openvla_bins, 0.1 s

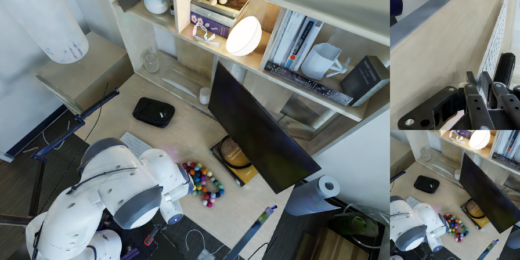R -231 203 1095, -45 -45 77, -25 -76 -60, 14. Camera 1076, 0 -45 -89

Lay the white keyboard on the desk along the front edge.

128 127 127 129 128 128 81
